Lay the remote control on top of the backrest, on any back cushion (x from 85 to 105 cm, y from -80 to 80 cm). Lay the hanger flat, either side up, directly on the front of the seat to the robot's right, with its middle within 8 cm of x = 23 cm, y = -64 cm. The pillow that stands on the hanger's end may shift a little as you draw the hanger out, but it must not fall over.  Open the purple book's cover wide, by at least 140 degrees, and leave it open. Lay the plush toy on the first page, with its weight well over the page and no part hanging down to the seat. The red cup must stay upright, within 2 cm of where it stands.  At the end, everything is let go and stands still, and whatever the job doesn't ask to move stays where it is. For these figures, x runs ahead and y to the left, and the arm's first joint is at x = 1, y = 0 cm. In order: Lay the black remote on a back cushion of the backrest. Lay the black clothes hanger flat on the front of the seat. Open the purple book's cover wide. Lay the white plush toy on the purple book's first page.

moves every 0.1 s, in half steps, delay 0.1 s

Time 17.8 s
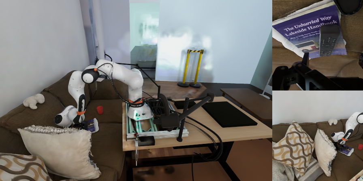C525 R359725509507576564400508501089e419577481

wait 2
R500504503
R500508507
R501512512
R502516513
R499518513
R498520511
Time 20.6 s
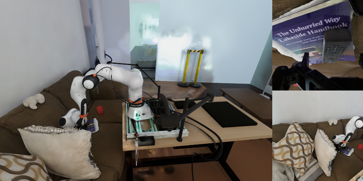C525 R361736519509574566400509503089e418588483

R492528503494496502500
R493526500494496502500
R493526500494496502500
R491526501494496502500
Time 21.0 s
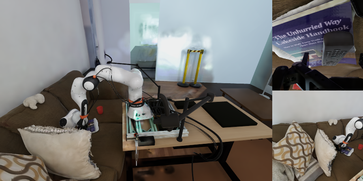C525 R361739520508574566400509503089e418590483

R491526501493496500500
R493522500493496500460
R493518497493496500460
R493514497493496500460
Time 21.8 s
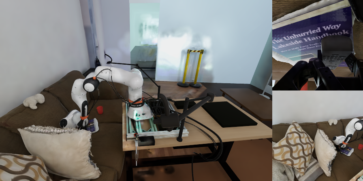C525 R360741521508575566400509502046e418592484

R496508498496498501460
R499508498496498501460
R499508498
R499508498
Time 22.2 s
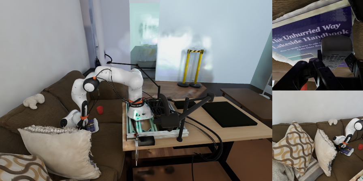C525 R360741521507575566400509501046e418592484

R500508497
R500508497
R500508497
R500508497
R500508497
R500508497
R500508497
R500508497
R500508497
R500508497
R499464496490500503490
R499422496485500503490
R500376490481496504490
R507334485478490501490
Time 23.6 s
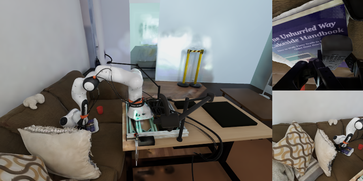C525 R357738520505579561400506500046e418586485

R518356484484492499490
R525354467486480495490
R529358452485466493490
R527360439485456493490
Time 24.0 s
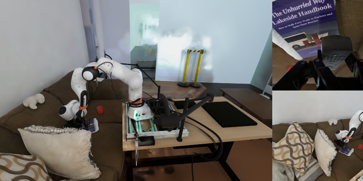C525 R354720517500584554401506491046e421569488

R525358435485450493490e557348501
R526358437487448492490
R526360437487446492490
R524362438489446491490
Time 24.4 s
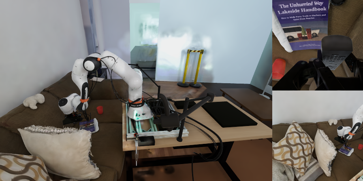C525 R352703508489589544406506466046e426552489

R524364438487444492490
R521366440488444494490
R520368442488444494490
R515370442491444494490
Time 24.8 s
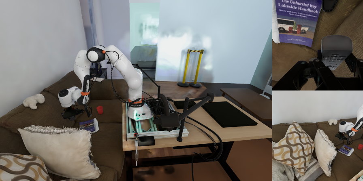C525 R350687498480593533420504440046e434539492

R512370442491446494490
R508372440494446495490
R503374439495446496490
R496376439498446497490
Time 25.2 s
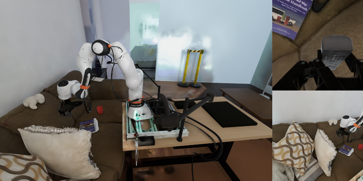C525 R346670488474594520440501420046e442530495

R491378440499444498490
R482380441500444500490
R475384444503444500490
R461388446505446504490
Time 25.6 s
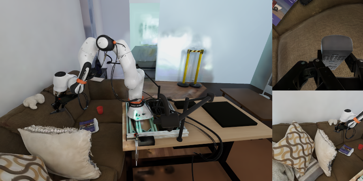C525 R338651478467594507468497405046e449525498

R446390445509446506490
R437410454509454506490
R436430462509464506490
R432448467509470506490e481514494
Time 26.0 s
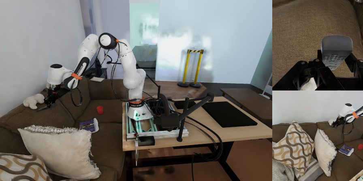C525 R329638471460592501490497401046e451524499

R450470475507478503490e479514495
R442484475507484503490
R431492476505486504490
R418494475505486506490
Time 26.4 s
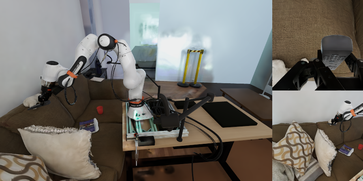C525 R319633469456590498500498400046e447526499

R430498481506490505490
R424504483506492508490
R417506484507494510490
R406506482507494513490
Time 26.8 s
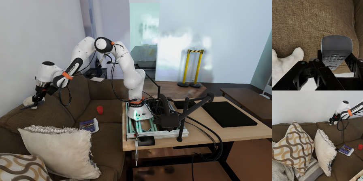C525 R308633467452588496504497400046e441532499

R421506483505494511490
R416510482505494511490
R410512484505494514490
R398514482506494515490
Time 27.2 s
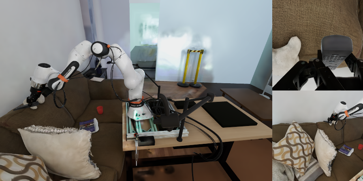C525 R297634466448585495506498400046e434540499

R416512482505496514490
R413518479505496514490
R409522479505496514490
R403522478505498514490
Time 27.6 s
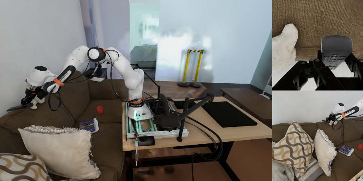C525 R284638465443582494508498400046e427552497

R414520480505498514490
R423520482504498512490
R433518482505498511490
R439512484505500511490
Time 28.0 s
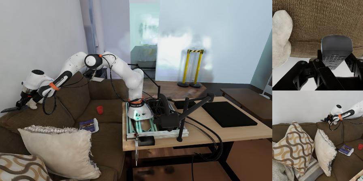C525 R275642464439579493508497400046e423562495

R447510484506500508490
R455506486506500508490
R462504485506500505490
R468502486505500504490
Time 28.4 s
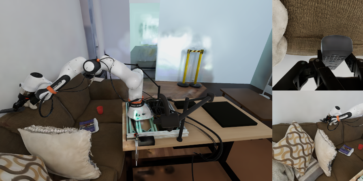C525 R269644464436576493509498400046e420571493

R472502485507500503490
R475502486
R479502485
R485500486
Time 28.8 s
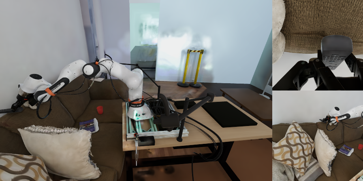C525 R266645464434575493509499400046e419576491

R491498484
R496498484
R498496484
R501496484
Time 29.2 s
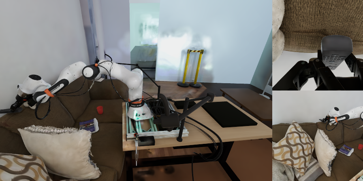C525 R264645464434575494509500400046e418579490

R503496483
R502496486
R502498489
hold
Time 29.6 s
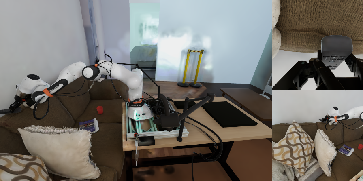C525 R264644462435576495509501400046e418580488

hold
R501502504
R501502504
hold
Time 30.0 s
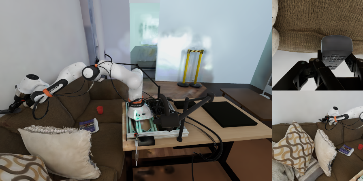C525 R264645462436576495509501400046e418580488

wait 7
R500504500
R500510500
R500516500
R500522500
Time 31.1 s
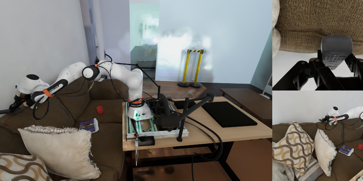C525 R264645462436576495509501400046e418580488

R500518500
R497516500
R497520500
R497526500
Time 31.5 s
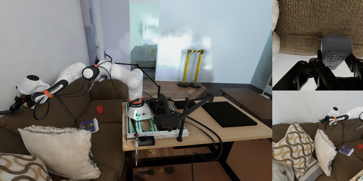C525 R265647462436577495509501400046e418581488

R497532500
R500500500
hold
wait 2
R500500500500500500523
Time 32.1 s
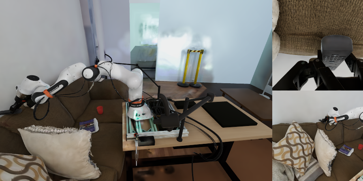C525 R264647462436576495509501400046e418581488

R500500500500500500523
R500500500500500500523
R500500500500500500515
R500500500500500500506
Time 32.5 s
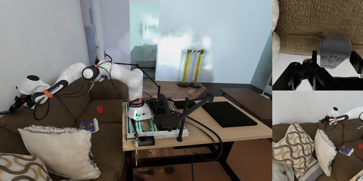C525 R264647462436576495509501400069e418581488

hold
hold
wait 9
R524478502
R547454503
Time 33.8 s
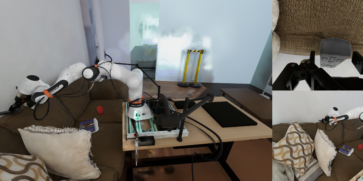C525 R265645462435576494509501400069e419577489

R575446508501500494500
R599446515502502489500
R606458517502502486500
R619476518503502483500
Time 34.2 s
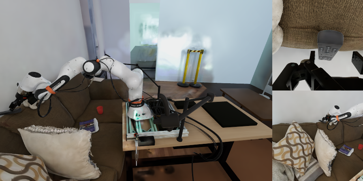C525 R272637462436577494509500400069e422564493

R628492517503502480500
R634502515502502479500
R607502509501500484500
R606504507500502483500
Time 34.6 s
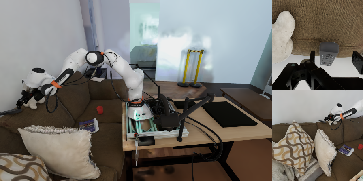C525 R286637465443582496509501400069e428550497

R610508505499504481500
R618512504498508480500
R596506500498506484500
R596512503497512482495
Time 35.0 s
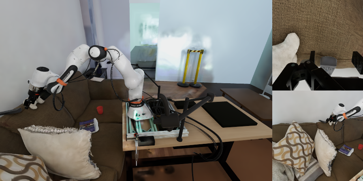C525 R297639466448585497507501400069e433543498

R600520505496516481495
R608530506496520478495
R588522506499516481500
R587526509499520481500
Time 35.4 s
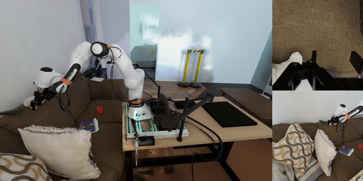C525 R308644467454589498501498400063e437537499

R587532511498524480500
R595542513496528478500
R576532509498522484500e524470475
R576534509500524483491e520472473
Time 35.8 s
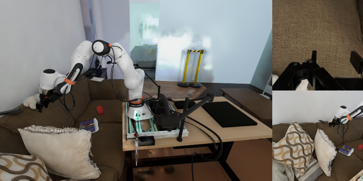C525 R319650469461592501491497400063e439534498

R576538507500528483491
R582544505497530482493
R589550507498532480500
R590552509498534480495
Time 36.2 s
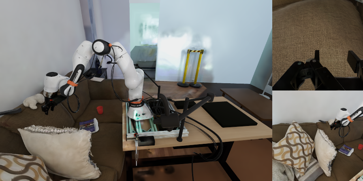C525 R328658471468595504478497403054e440533496

R589552510498534480495
R589552507498534480492
R589552507498534480495
R589552507499534478500
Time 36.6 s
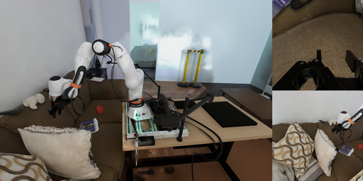C525 R341669474479598506461497408044e440533495

R586554507499534478500
R582558505499534481500
R578562503499532481500
R558548498499524486500
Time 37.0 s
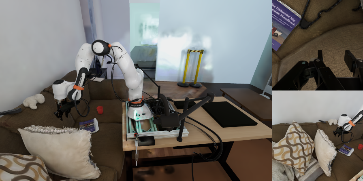C525 R352677476487599508448500415044e439533494

R551554495498522487493
R547564493498524487493
R551576493497526485495
R539564489496520488500
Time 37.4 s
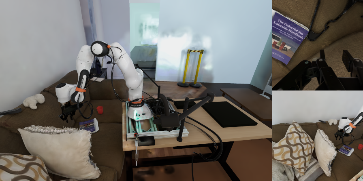C525 R359685478494599509439503421037e437535494

R534570485496520491500
R529576486495520494500e468542479
R528588485495522494500
R522572482495516494500
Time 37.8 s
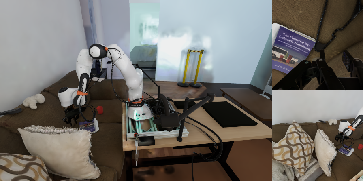C525 R366695478500600508432506427037e434540493

R516578481496514495500
R506582481496514498500
R504594482496516498500
R502578482496512498500
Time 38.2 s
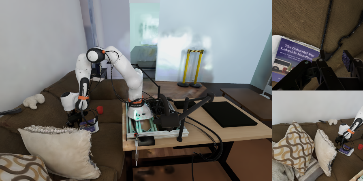C525 R370705478503600507428507431037e430546492

R499586481496512498500
R498590480496514498500
R498594480497514500500
R496582481497512500500
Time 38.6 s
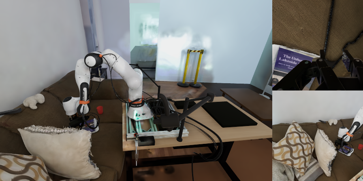C525 R372716478505600506424507435037e425554491

R496576481497510500500
R493566480497510500500
R493560483498510501500e482554476
R493552483500508500500e484548474
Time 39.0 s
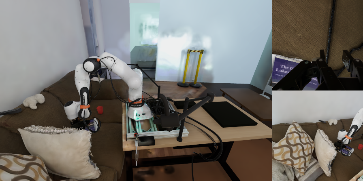C525 R373726477506600505422507438037e422562490

R493546483500506500500
R493540480
R493536483498506501500
R494534485498506501500
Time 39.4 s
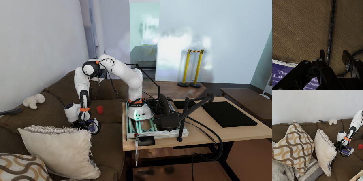C525 R373730477506600505421508439037e421566489

R495534486498506501500
R495532486498506501500
R494528485
R494522485
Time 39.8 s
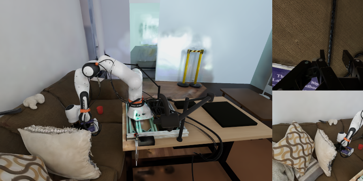C525 R374732477506600505420508440037e420568488

R494516485
R494514485
R494512485
R494512485
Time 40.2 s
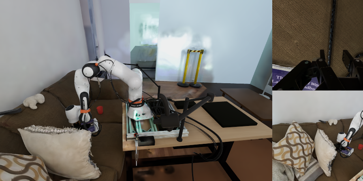C525 R373733477506600504420507441037e420569488

R495512486
R496510491
R498506497
hold
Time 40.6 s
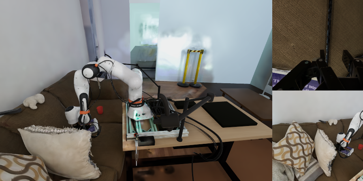C525 R373735474506600504419507441037e420570487

hold
hold
hold
hold
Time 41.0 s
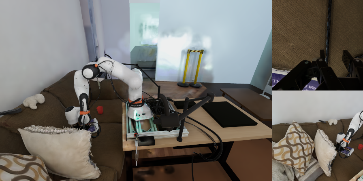C525 R373735475506600504419507442037e420571487

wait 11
R502504499
R503510498
R503512498
R504518499
R504524499
R502524499
R500526500
R497528500
R494528502
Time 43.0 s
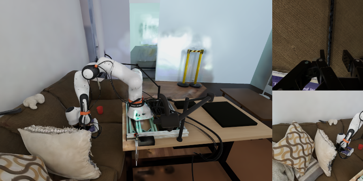C525 R374737475506600504419507442037e419572487

R493530500
R492532503
R492530503
R492532503
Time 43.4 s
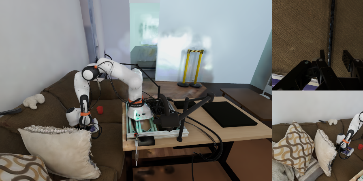C525 R374739475506600504419507442037e419574487

R492534503500500500500
R491530504
R491532504
R492532503
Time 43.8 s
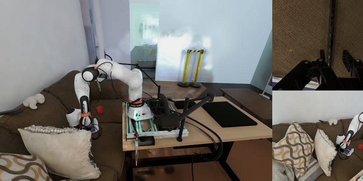C525 R374741475507600503419507442037e419576487

R493534500
R493536500
R493530500
R493530500
